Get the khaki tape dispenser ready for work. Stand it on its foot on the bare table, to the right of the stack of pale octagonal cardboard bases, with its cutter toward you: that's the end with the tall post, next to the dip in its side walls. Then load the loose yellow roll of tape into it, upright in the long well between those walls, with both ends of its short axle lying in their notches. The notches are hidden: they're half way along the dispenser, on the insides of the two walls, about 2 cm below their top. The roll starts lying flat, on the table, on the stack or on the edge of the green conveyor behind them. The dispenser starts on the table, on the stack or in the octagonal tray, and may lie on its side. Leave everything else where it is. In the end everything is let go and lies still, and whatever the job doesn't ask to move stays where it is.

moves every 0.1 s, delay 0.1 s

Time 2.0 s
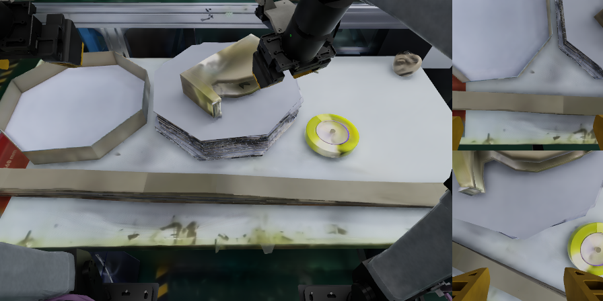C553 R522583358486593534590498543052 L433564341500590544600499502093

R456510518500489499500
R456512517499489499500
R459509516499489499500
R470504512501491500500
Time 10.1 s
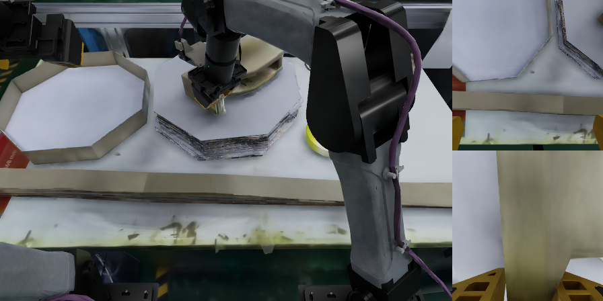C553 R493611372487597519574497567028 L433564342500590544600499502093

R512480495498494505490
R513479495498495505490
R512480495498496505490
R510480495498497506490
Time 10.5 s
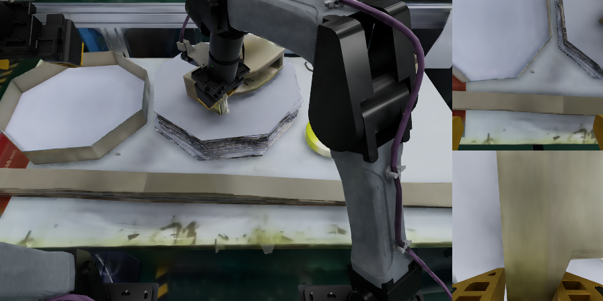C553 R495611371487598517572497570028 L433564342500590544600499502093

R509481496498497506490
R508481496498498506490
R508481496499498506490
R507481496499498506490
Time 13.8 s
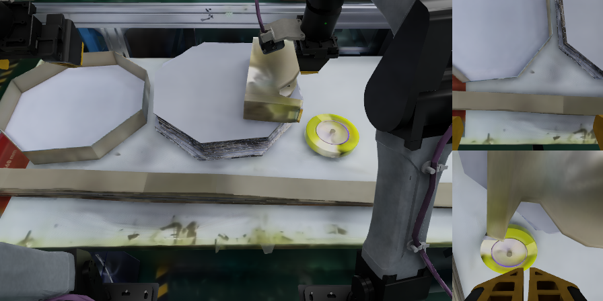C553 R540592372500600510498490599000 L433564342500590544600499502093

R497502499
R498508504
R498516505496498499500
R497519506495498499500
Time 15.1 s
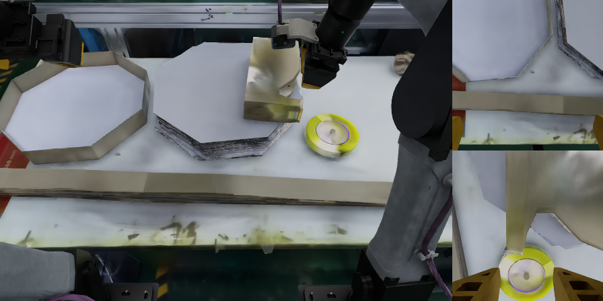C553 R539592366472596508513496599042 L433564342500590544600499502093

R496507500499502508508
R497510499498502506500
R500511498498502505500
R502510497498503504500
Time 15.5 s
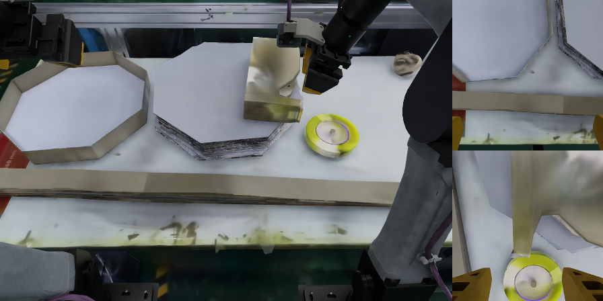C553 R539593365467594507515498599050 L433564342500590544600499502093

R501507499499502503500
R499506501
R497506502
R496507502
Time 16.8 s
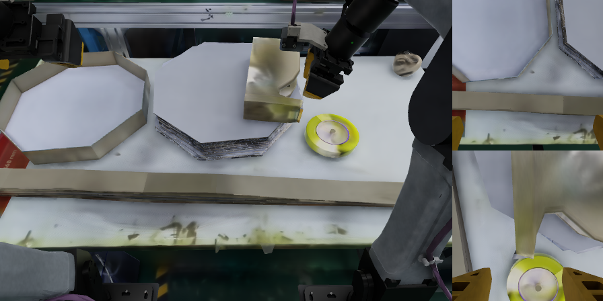C553 R540594365464593507518499598050 L433564342500590544600499502093

R497506509504502501500
R495511519509504501500
R493520512508504501500
R490522505506503500500
R491511502505501500500
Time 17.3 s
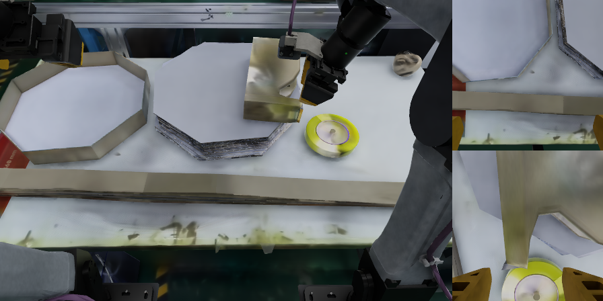C553 R539603365464593510522498598050 L433564342500590544600499502093

R490507505506500500500
R491508508506500500500
R491512506504500500500
R490512506504499500500
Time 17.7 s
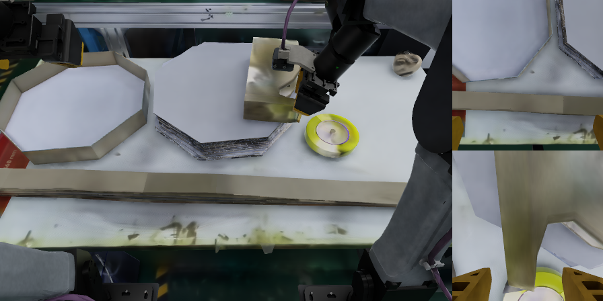C553 R537606365464593511522497597050 L433564342500590544600499502093

R491509507504499500500
R493509505502499499500
R494507502
R494509500500499499500
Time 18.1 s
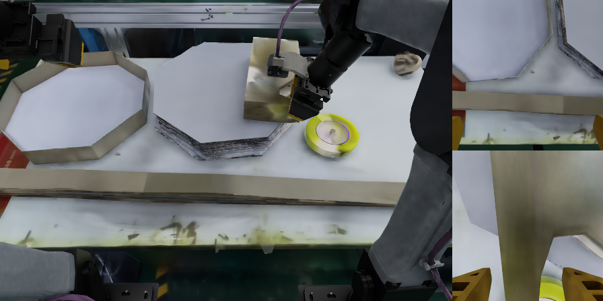C553 R535610366463592512522496597050 L433564342500590544600499502093

R495511498
R495510498498499499500
R496509498
R496507499
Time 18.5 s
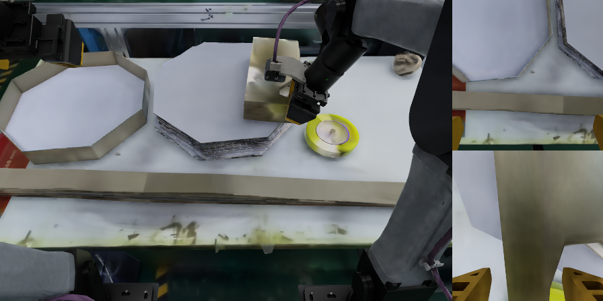C553 R534612365463592511522497598050 L433564342500590544600499502093

R497507499
R497505500
R497504501
R497504501
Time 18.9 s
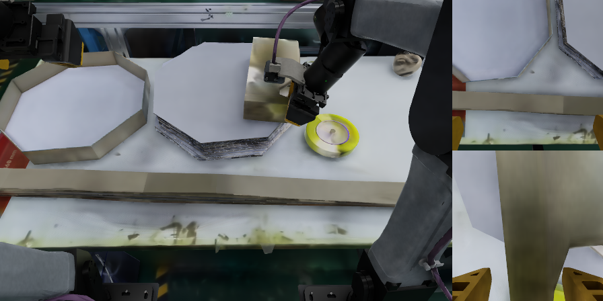C553 R534612364463592511522497598050 L433564342500590544600499502093

R498504501
R500504501
R501504501
R501504500
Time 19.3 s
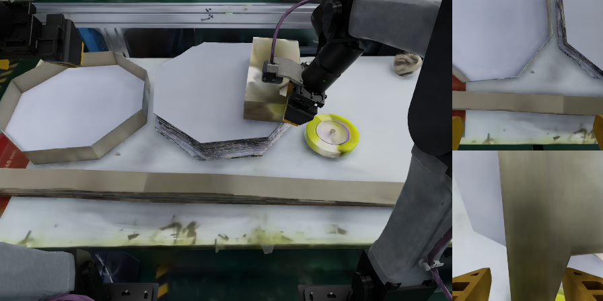C553 R533612365463592511521497598050 L433564342500590544600499502093

R501504500
R501504500
R501503500
R501502500
hold
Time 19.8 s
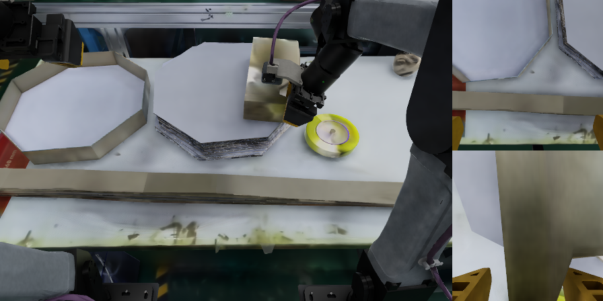C553 R533613365463592510521498598050 L433564342500590544600499502093

hold
R502500500500500499460
R501500500500500499460
R501500500500500499469
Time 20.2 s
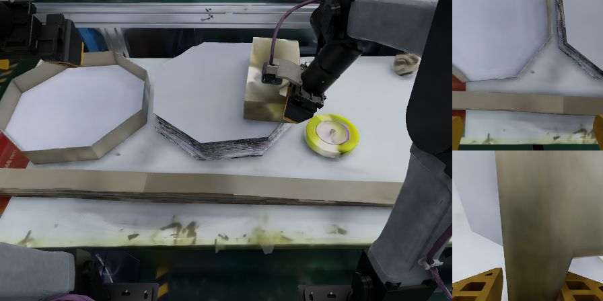C553 R533613365464593511521497598028 L433564342500590544600499502093

R501500500500500499473
R501500500500500499473
R501500500500500499473
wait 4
R503498493495500497490
R505496486491501495490
R505491485490498492490
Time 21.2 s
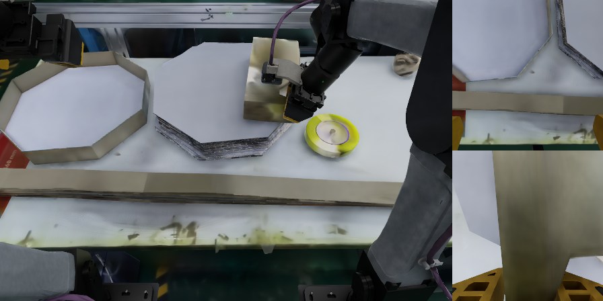C553 R533613365464593510520497598028 L433564342500590544600499502093

R506486484489497491490
R511482489490495490490
R515481492491492490490
R519483495493490490490
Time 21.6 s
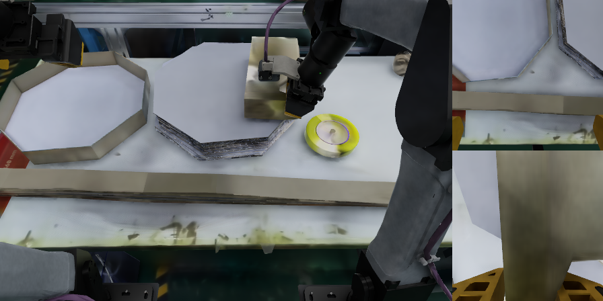C553 R534610365473596505516499599028 L433564342500590544600499502093

R521485497494489490490
R522487499496488490490
R523488500496487490490
R523490501497487491490
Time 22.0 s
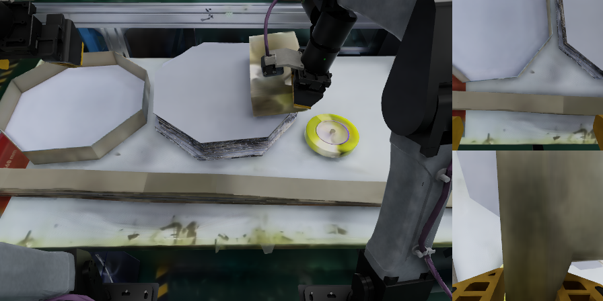C553 R539607368484599501504500600028 L433564342500590544600499502093

R523491502498487491490
R522491503499487490490
R522491505499487489490
R521491506500487489490
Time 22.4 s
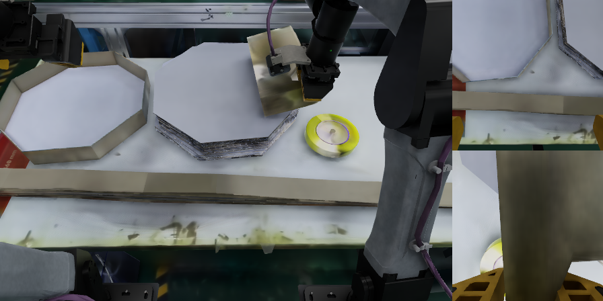C553 R543605370492600500494500600028 L433564342500590544600499502093

R520491507500487489490
R519492508501487489490
R520491509501487488490
R520491510502488488490
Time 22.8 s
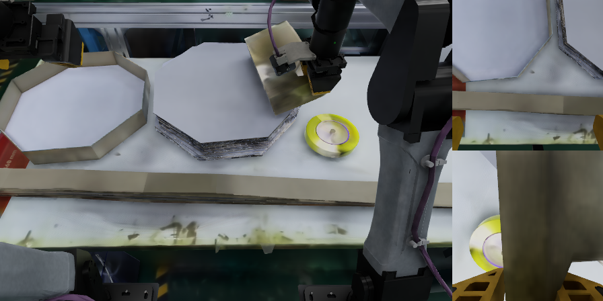C553 R548603373503600502482499598028 L433564342500590544600499502093

R520491512503488487490
R519491513504488487490
R518490514505489486490
R517489515507489485490
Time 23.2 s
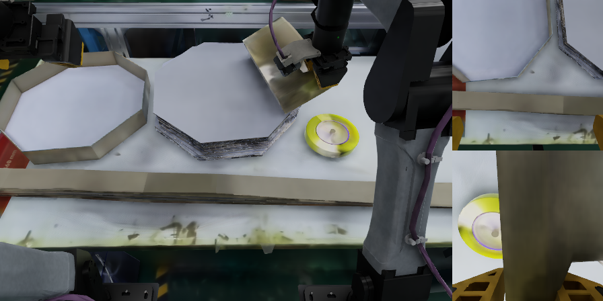C553 R551602376511599505473499596028 L433564342500590544600499502093

R516488516508490484490
R514490514507492487490
R512489513508493485490
R512487513509493484490
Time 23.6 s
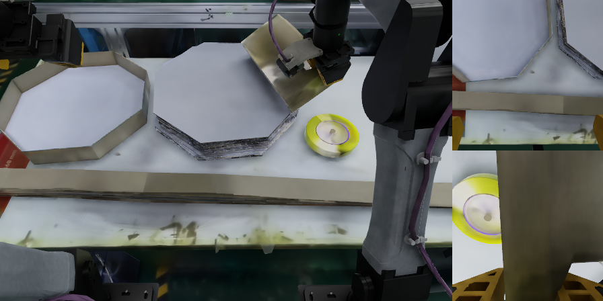C553 R554601378519598509465498594028 L433564342500590544600499502093

R509489509508494485490
R506491505507495488490
R504493502505495490490
R503493501504496492490
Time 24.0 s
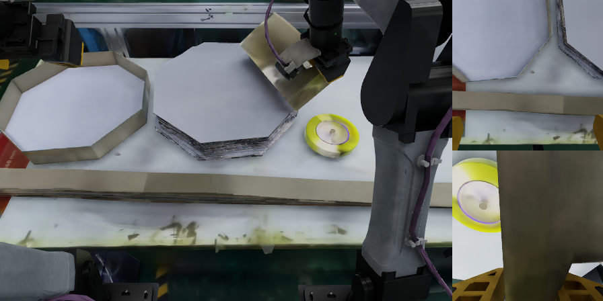C553 R554600379526596514461498592028 L433564342500590544600499502093

R504493501503496493490
R504494501503497494490
R504494501502497495490
R504494501502497495490
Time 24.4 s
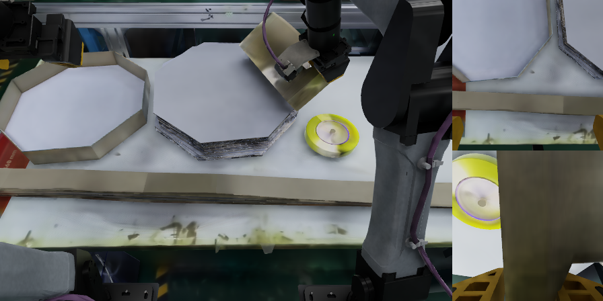C553 R554600379529595515460497592028 L433564342500590544600499502093

R504494501502497495490
R504494501502497496490
R504494501502497496490
R504494501502497496490
R504491504508500491490
R504488508514503486490
R498488504515503482490
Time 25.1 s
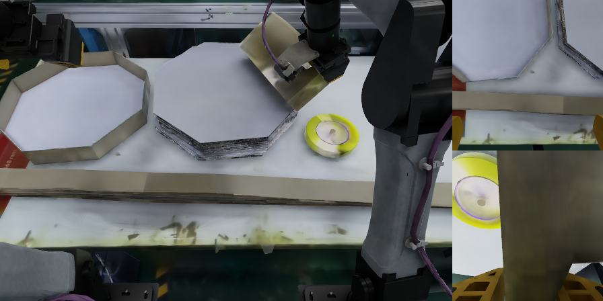C553 R554600379531594517460497591028 L433564342500590544600499502093

R494489500516503480490
R494491497515502480490
R494494494514502482490
R494495493512503484490
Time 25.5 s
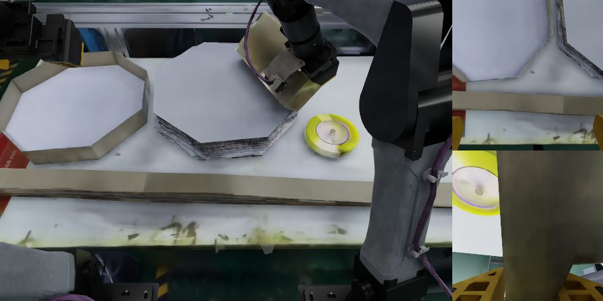C553 R550598377548583527457495590028 L433564342500590544600499502093

R494496492511504485490
R493497491510504485490
R493498490510504485490
R493499489510504486490
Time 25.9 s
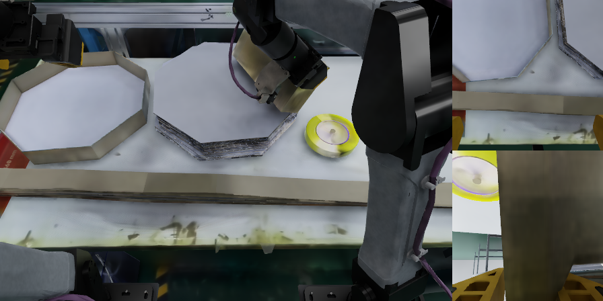C553 R546597375563568537455494589028 L433564342500590544600499502093

R493500489510505486490
R494501487509505486490
R495502486509506486490
R496503484509506486490
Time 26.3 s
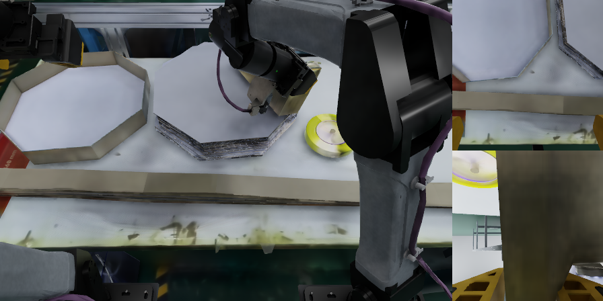C553 R542596373572555542454494588028 L433564342500590544600499502093

R497503483508506486490
R498505486506505490490
R501507488503505494490
R502508491500505498490
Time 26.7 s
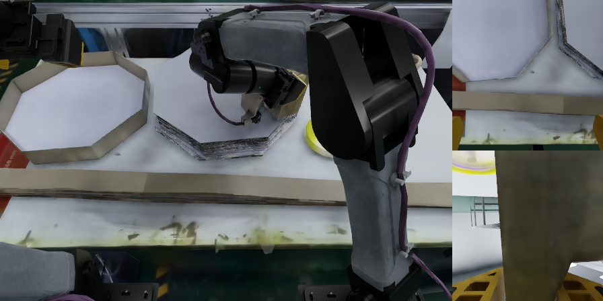C553 R538597371579539546452494588028 L433564342500590544600499502093

R502509492499504500490
R501511493498504501490
R500512493497504501490
R500513494496504501490
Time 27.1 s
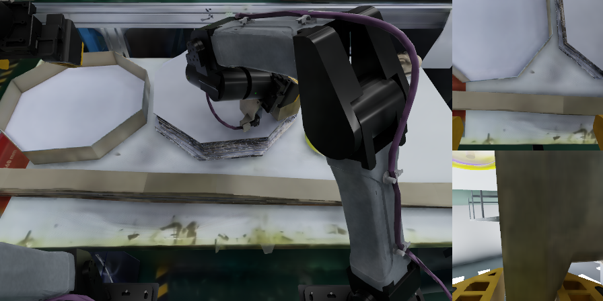C553 R537597370581534548451494587028 L433564342500590544600499502093

R500513494496504502490
R501512495495504503490
R502512495495504504490
R502512495495504504490
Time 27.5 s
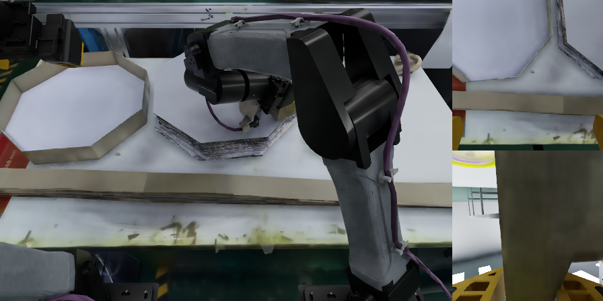C553 R537597370582532548451494587028 L433564342500590544600499502093

R502512495495504504490
R502512495495504504490
R502512495495503504490
R502511495496503504490
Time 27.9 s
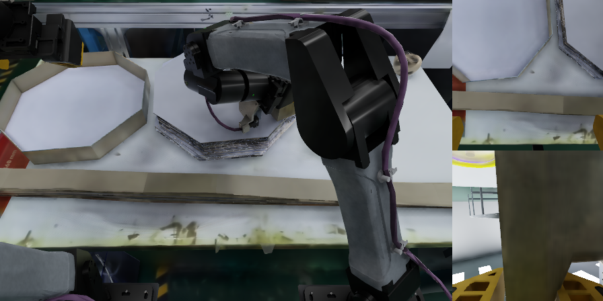C553 R536597370582532548451494587028 L433564342500590544600499502093

R501511495496503504490
R501511495496503504490
R500505498498501502523
R500499500500500500523
R500499500500500500521
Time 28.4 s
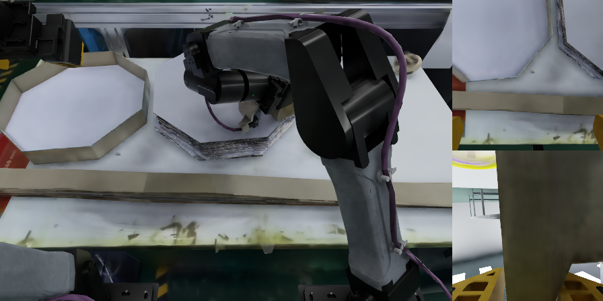C553 R536599369582535546453494588039 L433564342500590544600499502093

R501490504503498496500
R500490505502498496500
R500490505502497495500
R501489505502497495500
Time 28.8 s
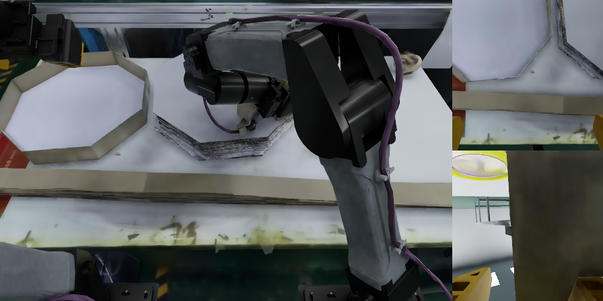C553 R536600368582538544455494589050 L433564342500590544600499502093

R501489506502497495500
R501489506502497495500
R500490505502497495500
R499489502501498497500
R497488498501500499500
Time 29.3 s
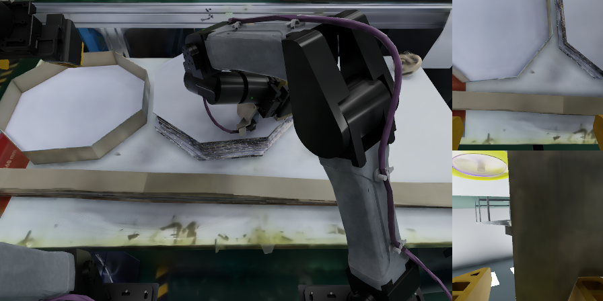C553 R536600368582537544455495589050 L433564342500590544600499502093

R489487496504500505500
R482487494507501510500
R476489489507501515500
R474490486507501518500
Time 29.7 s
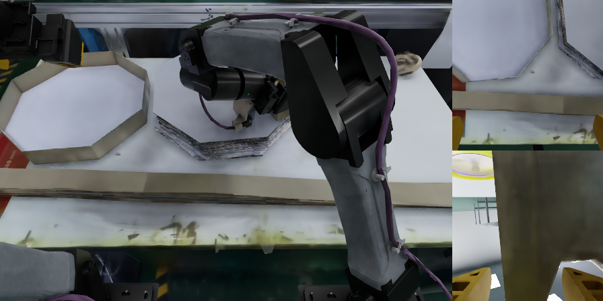C553 R533598369580539545455490589050 L433564342500590544600499502093

R477490485507503520506
R480488485508505523506
R483484489510507526500
R485481491511509528500
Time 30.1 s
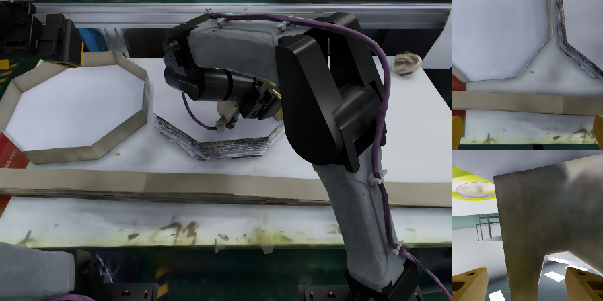C553 R525600366574549545458481589055 L433564342500590544600499502093

R486477495513511530500
R486476498514512531500
R488476500514513531500
R490477502513514532500
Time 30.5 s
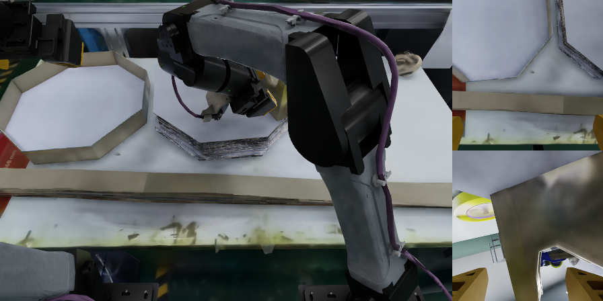C553 R522599366568560543470469590055 L433564342500590544600499502093

R492476504513514532506
R494476506513515533506
R495475507513515533505
R494474508513516533500
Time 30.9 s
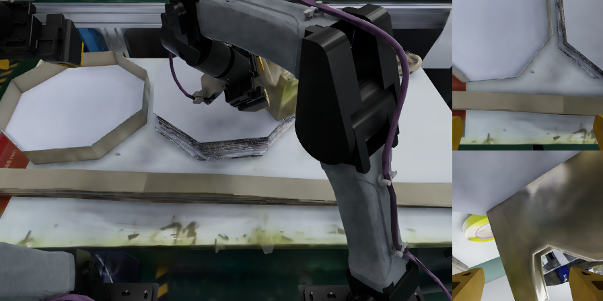C553 R520597368558571540488459590061 L433564342500590544600499502093

R494474509513516533500
R494474509512516533500
R495474509512515533506
R494472510513515534506
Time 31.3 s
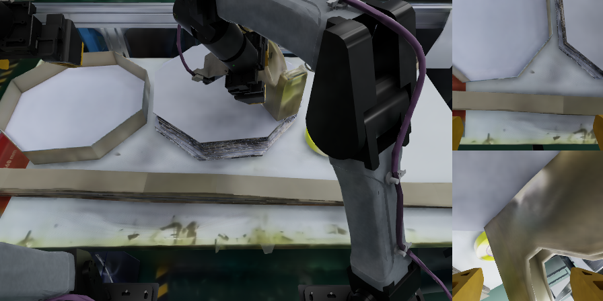C553 R520596371545582536513454588065 L433564342500590544600499502093

R494470511513515534506
R494470511513515534500
R494472512512515533505
R493472512512515533500
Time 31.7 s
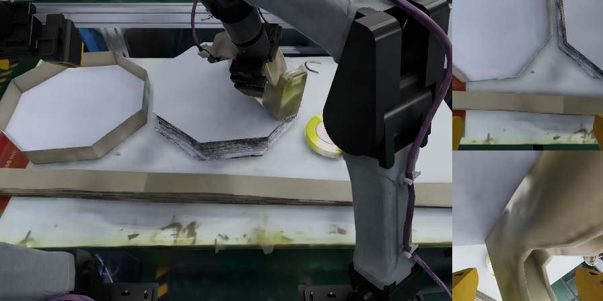C553 R521594374533588535533455583071 L433564342500590544600499502093

R493472512512515533505
R493472512512514534500
R494472512512514533506
R495472512511514533500
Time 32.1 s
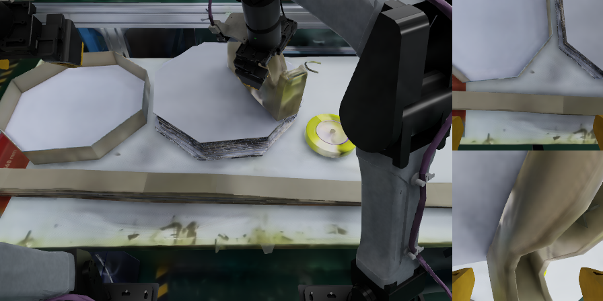C553 R523592378518592536554461574077 L433564342500590544600499502093

R494472513511514533505
R493472513511514533500
R493470513512514533505
R493468514512513534500
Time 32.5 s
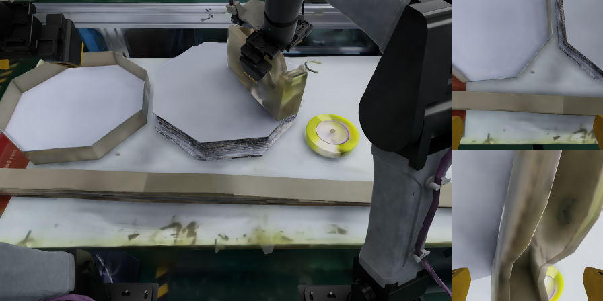C553 R525592381503593537572472564083 L433564342500590544600499502093

R493466515513513534506
R493464515513513533500
R491465512513509527500
R491467508512506521500
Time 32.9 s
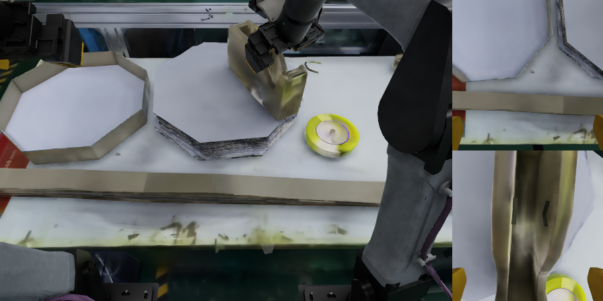C553 R527591385487590541586489550089 L433564342500590544600499502093

R493470504510504516500
R497472502509504514500
R500473502509504512500
R502473501509504512500
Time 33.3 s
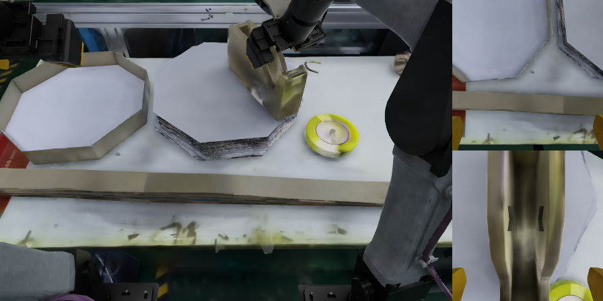C553 R527591385483589542588494547089 L433564342500590544600499502093

R500472502509503511500
R497471502510502510500
R495470502510501509500
R493471502510501509500
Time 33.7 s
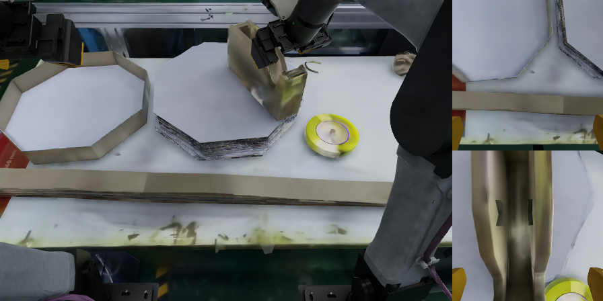C553 R529591385483589542589496545089 L433564342500590544600499502093

R493470502510501509500
R494471502510501509500
R495472502509500508500
R496479503507500506500
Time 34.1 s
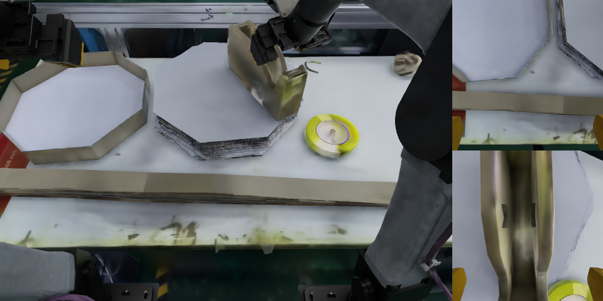C553 R528587385479586547590498544089 L433564342500590544600499502093

R498490503504500503500
R499499502
R500503500
R500504500
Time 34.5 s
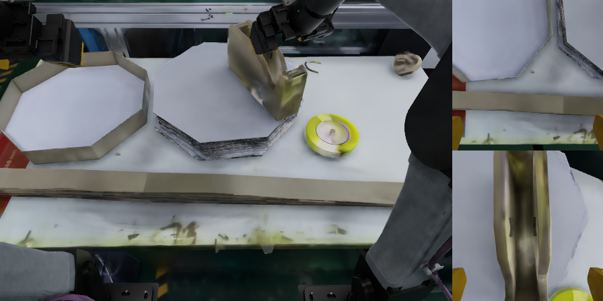C553 R528583386476583551590499544089 L433564342500590544600499502093

R501504500
R500503500
R501503500
R501503500
R500503500
R500502500
R500502500
R500502500
R500502500
R500502500
R500502500
R500502500
R500502500
hold
R497505507501499500500
R493508514504499500500
R490517517503498500500
R488526519
R487529518
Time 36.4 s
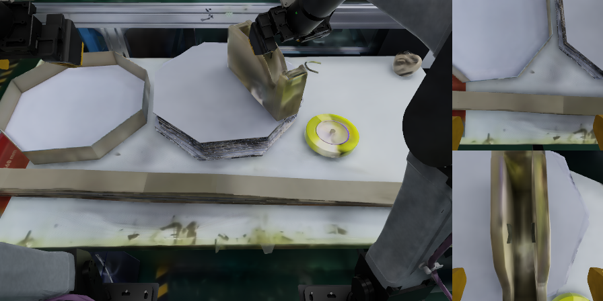C553 R527585388476582552590499544089 L433564342500590544600499502093

R487527517
R488521517
R490517516
R492515514
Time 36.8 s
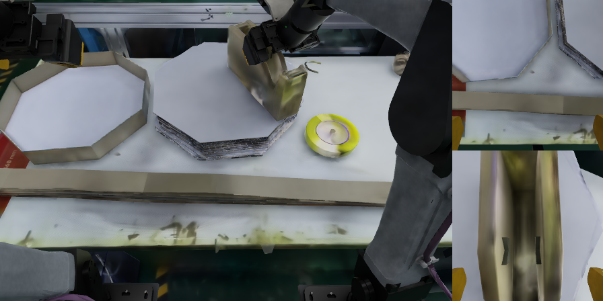C553 R524593392475582551589499545089 L433564342500590544600499502093

R493515510500500500500
R493515508
R493514506
R493512505499500500500
